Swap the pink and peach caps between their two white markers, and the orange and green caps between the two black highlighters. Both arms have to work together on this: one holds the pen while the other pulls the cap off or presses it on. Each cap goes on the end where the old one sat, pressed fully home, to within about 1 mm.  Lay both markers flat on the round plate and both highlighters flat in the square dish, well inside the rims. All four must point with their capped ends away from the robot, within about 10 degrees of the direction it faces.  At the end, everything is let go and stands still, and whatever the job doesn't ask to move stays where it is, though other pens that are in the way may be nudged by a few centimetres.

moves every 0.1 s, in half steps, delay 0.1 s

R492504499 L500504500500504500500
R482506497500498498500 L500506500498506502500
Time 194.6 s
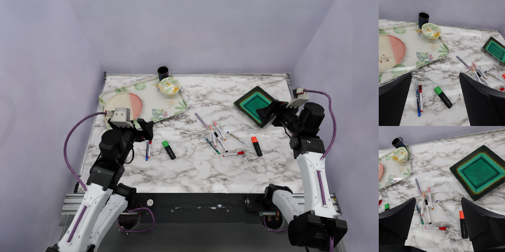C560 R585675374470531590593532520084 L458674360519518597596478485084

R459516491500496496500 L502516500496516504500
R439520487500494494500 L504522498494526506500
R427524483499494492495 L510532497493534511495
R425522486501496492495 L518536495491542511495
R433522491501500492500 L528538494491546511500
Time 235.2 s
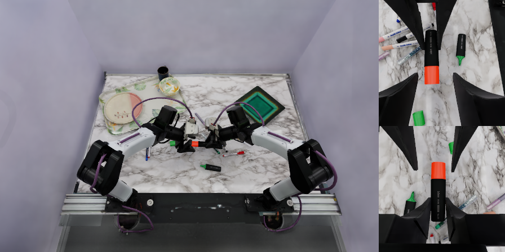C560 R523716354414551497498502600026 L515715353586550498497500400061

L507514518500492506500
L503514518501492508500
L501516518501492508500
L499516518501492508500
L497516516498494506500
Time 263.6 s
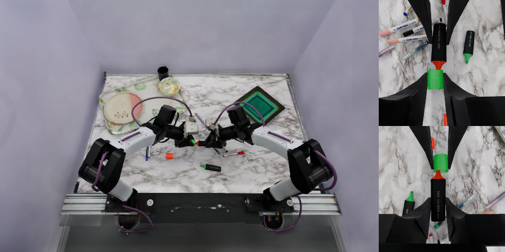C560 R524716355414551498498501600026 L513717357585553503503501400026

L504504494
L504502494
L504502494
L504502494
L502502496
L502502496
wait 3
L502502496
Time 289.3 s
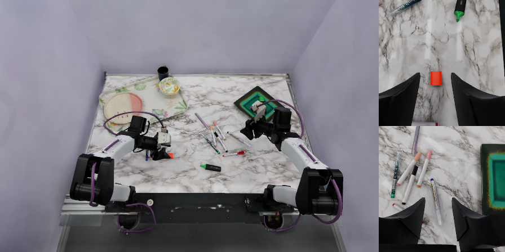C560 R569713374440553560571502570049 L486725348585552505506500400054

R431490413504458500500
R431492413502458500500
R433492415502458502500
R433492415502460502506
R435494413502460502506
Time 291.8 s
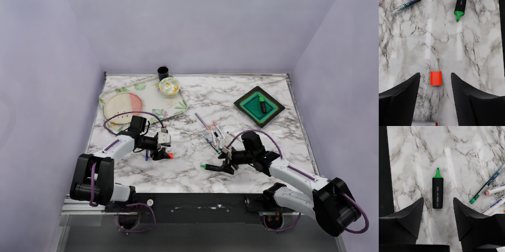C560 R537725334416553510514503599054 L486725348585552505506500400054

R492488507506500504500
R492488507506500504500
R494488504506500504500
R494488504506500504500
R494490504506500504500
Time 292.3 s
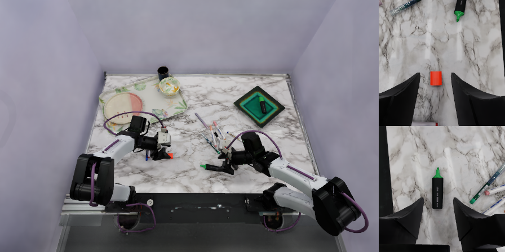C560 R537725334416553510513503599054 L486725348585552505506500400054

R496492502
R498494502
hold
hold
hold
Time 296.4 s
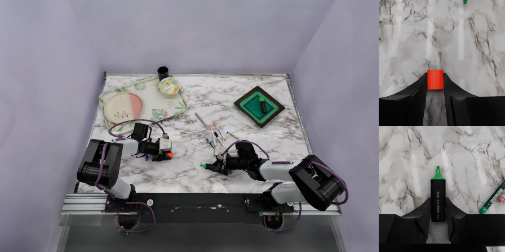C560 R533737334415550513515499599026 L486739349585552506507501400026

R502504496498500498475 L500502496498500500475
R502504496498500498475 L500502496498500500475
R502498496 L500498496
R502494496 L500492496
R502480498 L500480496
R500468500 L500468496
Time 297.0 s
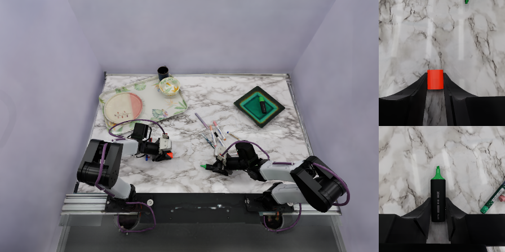C560 R533737333415552513515500599026 L486739349585552506507501400026

R496444504 L502446500
R491420513 L507424508
R484396527509500507490 L524408526506500498490
R479380540513498511490 L539402535508500497490
R476392554513496511490 L559414538
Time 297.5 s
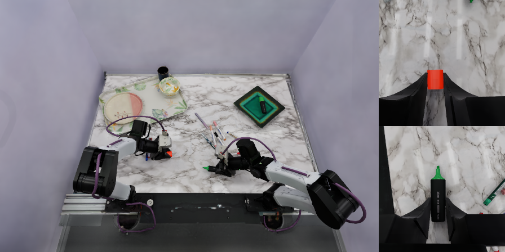C560 R535731330418556509515506599026 L486732349584553506508499400026

R475410566513494511490 L573424539
R475428564515492513490 L567436539
R470440580517488515490 L570446545504496498490
R465442591521484516490 L568456549506496496490
R462440603523484518490 L568458547508496495490
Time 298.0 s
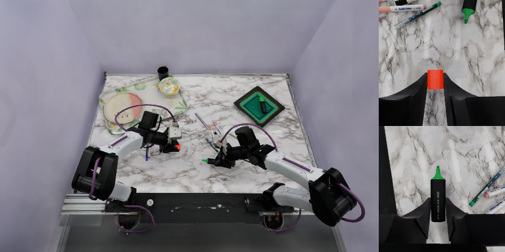C560 R534724338420560505515511598026 L498723353583555503507496400026

R464440585526484520490 L553460542510496495490
R465442575528484522490 L545458539512498493490
R467446569528484522490 L539460537514498493490
R467448573528486520490 L539462533514500493490
R469448572528488520490 L538462529514500493490
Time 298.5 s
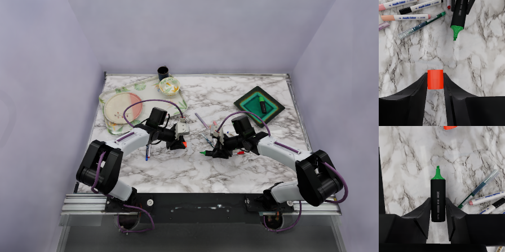C560 R532723346420559502511512599026 L503722356583556504508494401026

R471448566528490520490 L534460530514502493490
R472448560526490520490 L532460530516502493490
R474450558526490520490 L530462528516502493490
R474450560526490520490 L530464524514502493490
R474450560526492520490 L530464524514502493490
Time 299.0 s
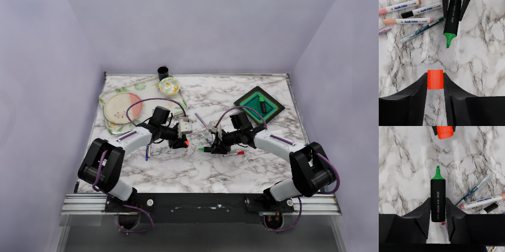C560 R530723351419559499508512599026 L506722357582556504509494401026

R474450558526492520490 L530464524513502491490
R476450552526492520490 L526464524515502491490
R477450548528492520490 L524464522515502491490
R479450546528494520490 L524464522516502493490
R479450546526494520490 L522466520516502493490
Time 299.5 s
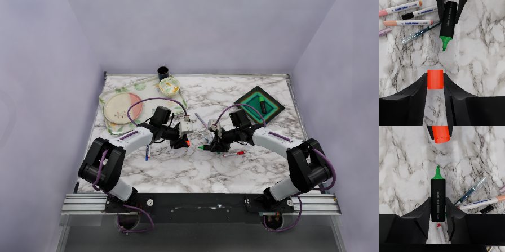C560 R530723353419559499507512599026 L507722358583556505509494401026

R479450546526494520490 L519468519514502493490
R479450544525494518490 L513474515510502493490
R479454542525496516490 L507484510506500496490
R480464534521496514490 L502490504
R486476523517498511490 L500496498
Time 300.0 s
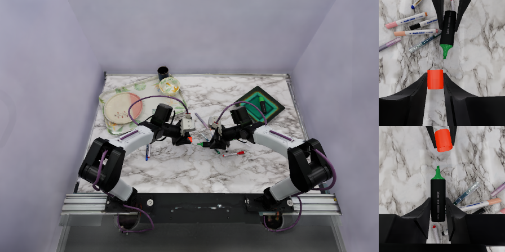C560 R529719356416555500505508600026 L510718360584553507509500400026

R491482519513500507490 L500498496
R495488512508500503490 L500498496
R497494508 L500498496
R500496504 L498498496
L500498496
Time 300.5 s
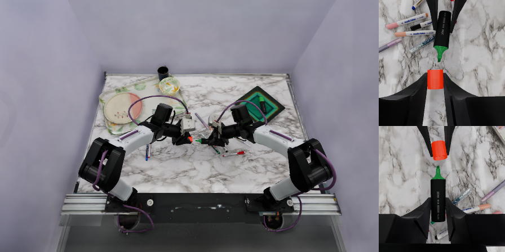C560 R527717358414551502503502600026 L510718361584553507509500400026

L500498496
hold
hold
L498502496
L500504496
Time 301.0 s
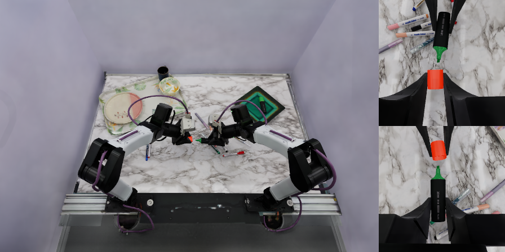C560 R527717359414551502504501600026 L510717361585553508509501400026

L500504496
L502506494498502502490
R504502502 L503510492
R502502498 L505508490496504502490
R498502496 L505508490
R495502490 L505508490496504502490
R493502488498498500490 L505508490
R493502488498498500490 L507508487496504502490
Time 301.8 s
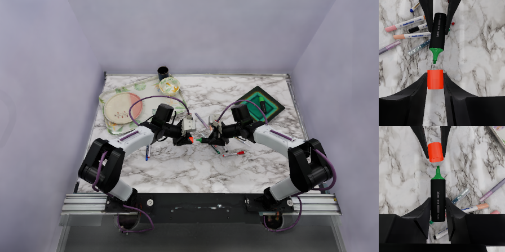C560 R527717359414551503504501600026 L511717359585553506507501400026

R491502487498496500490 L507508487496504502490
R489502485 L507508487496506502490
R487502481498494500490 L505508488496504502490
R487502483 L503508492
R491502487 L502508494
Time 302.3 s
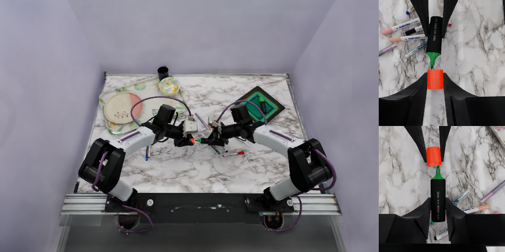C560 R526717358414551502502501600026 L513717358585553504504501400026

R493502488 L500508496
R493502488 L500508496
R493502488 L500508496
R493502488 L500508496
R495502490 L500508496
R498502494 L500506498
R500502496 L500506500
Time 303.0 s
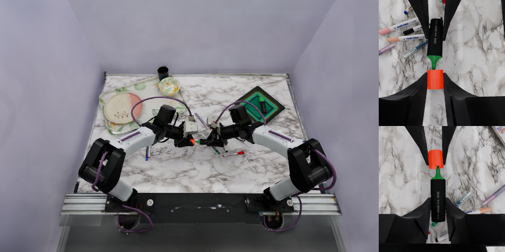C560 R525717357414551500501501600026 L513718357585553504504500400026

L500504500
hold
hold
hold
hold
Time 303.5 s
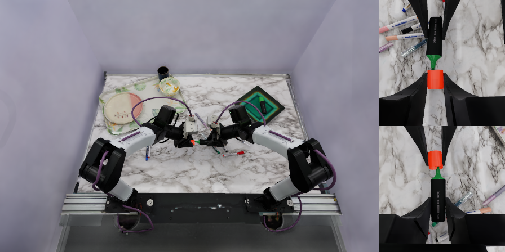C560 R525716357414551500501501600026 L512718357584554503504499400026

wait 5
R498502496
R495502492500498500490 L500496502
R498504494
R500504496
R502504500
hold
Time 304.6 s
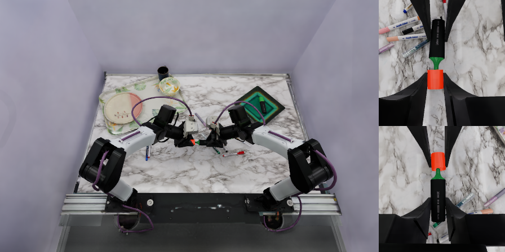C560 R525717356414551499500502600026 L513718357584554503504499400026

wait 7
R500500500 L502500500
R498500498 L504500498502502500490
L504500498
R496500496500498500490 L506500496
R496498496 L506500494
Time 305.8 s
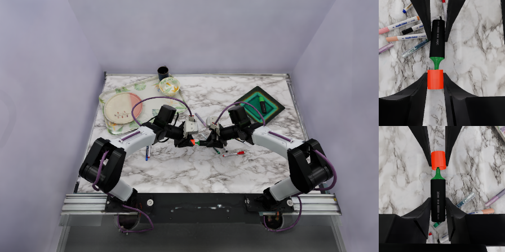C560 R525717356414551499500502600026 L513718357584554503504499400026

R494498494 L508500493
R494498494 L507500491500504500490
R491498493500496500490 L507500491
R494498494 L507500491
R494498494 L509500491
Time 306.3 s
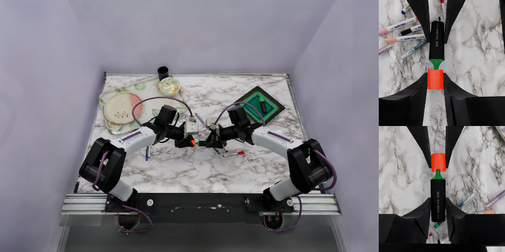C560 R524717355414551499499502600026 L513718356584554502503499400026

R494498494 L508500493
R494498494 L506500496
R496498496 L504500498
R496500498 L504500498
R496498498 L504500498
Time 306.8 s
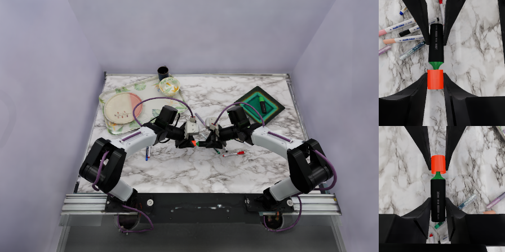C560 R524717355414551498499502600026 L514718355584554501502499400026

R496498498 L504500498
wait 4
R498500498 L502500500502500500490
R498500498500498498490 L504500498
R496500496 L506500496502502500490
R496500496 L506500496
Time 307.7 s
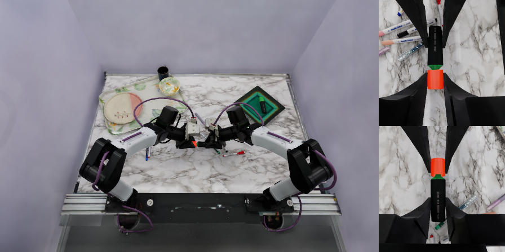C560 R523717354414551497498501600026 L515718355584554500501499400026

R496500494 L506500496502502500490
R494498494500498500490 L508500493
R492498495500496500490 L510498493502504498490
R490498495502494504490 L514498495504506494490
R486498495502494506490 L518496495505508492490
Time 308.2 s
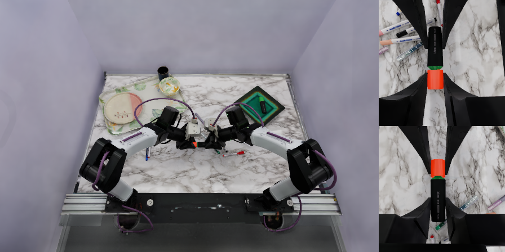C560 R523717354414552497498501600026 L515718354584554500500499400026

R482498495505492508490 L522496496507508489490
R477498494505490510490 L526496496509510487490
R473496494507488512490 L530494496509512485490
R471496492507488514490 L528494496509512485490
R471494494507488514490 L526490496507512485490
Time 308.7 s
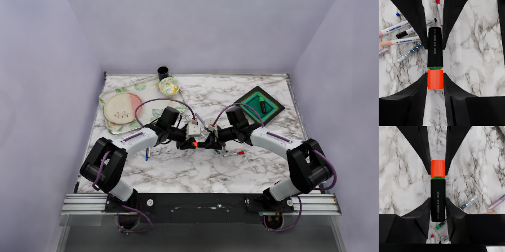C560 R523718354415552498498501600026 L516719354584554500500500400026

R473492492507488514490 L524488494507510487490
R473490492505488514490 L524486494507510487490
R473488492505488514490 L524486494507510487490
R473488492505488514490 L524486494509510487490
R483488493503490510490 L516486495507508489490
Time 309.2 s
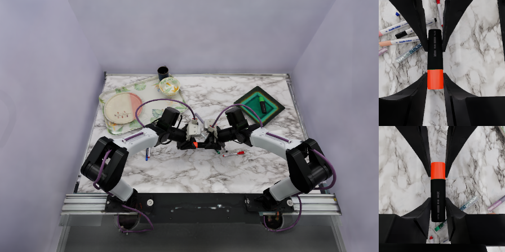C560 R522719354415552498498500600026 L516720354584554500500499400026

R490486495500494506490 L510482495506506494490
R490482497500494506490 L510480497504506494490
R494482496500496504490 L506480498504506496490
R498482498498496502490 L504480498502504498490
R498482498 L504480496
R498482498 L504480498
R496482500 L502480500
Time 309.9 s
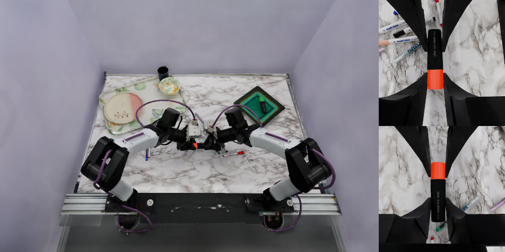C560 R522719353415552497497501600026 L516721354584554499500499400026

R496482500 L502480502
R496482502 L502480502
R496482502 L502480502
R496482502 L502480502504502496490
R496486502 L502484502504502496490
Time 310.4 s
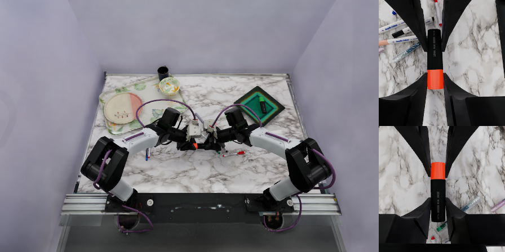C560 R522719353415552496497502600026 L516720353584554498499498400026

R498488502 L504486504504502496490
R498492504 L504490504
R498492504 L504490504
R498494504 L504492504
R498494502 L504492504
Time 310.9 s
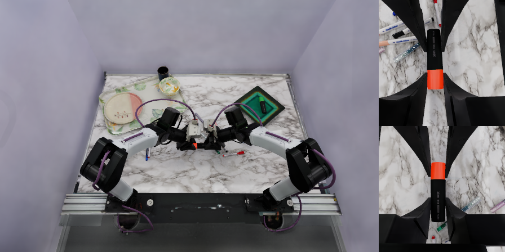C560 R522718353415552495496503600026 L515719353584554498499498400026

R498494502 L504492504
R498494502 L504492504
R498494502 L504492504
R498496502 L504494504
R498496502 L504496504
L504496502
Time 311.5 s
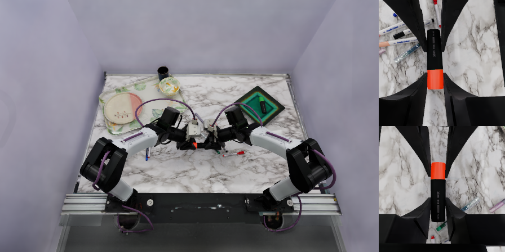C560 R522717353414552496496502600026 L516719353584553498499499400026

L504496502
L502496502
L502496502
L502496502
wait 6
L502498500502500498520
L502498500502500498520
L502498500502500500519
R508512503500506494490 L488518499495494510500
R518524505497510488490 L475540494487490519500
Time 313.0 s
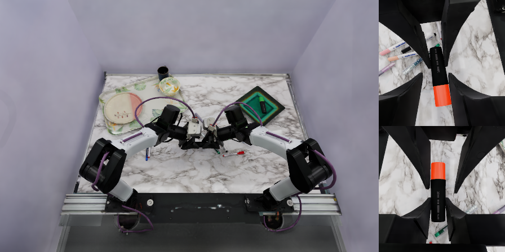C560 R519714353412546492491499600026 L520712354589545497494506400045

R520526504497512488490 L473546494485488519500
R520526504497510488490 L473546494487488519500
R518524503495510486490 L476542496487490517500
R516524499493508488490 L480538496489490515500
R518522495491506491490 L475532494491494513500
